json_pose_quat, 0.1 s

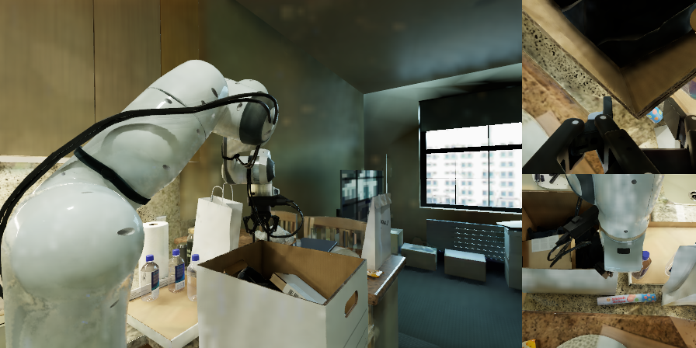R 665 218 255, -2 0 -100, -71 70 1, 52. Camera -106 -354 514, 80 59 0, 59 -80 -1
{"arm": {"position": [0.665, 0.218, 0.255], "rotation": [0.009, 0.384, -0.923, -0.001], "gripper": 0.052}}

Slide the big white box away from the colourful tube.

{"arm": {"position": [0.659, 0.210, 0.237], "rotation": [-0.002, 0.382, -0.924, -0.002], "gripper": 0.053}}
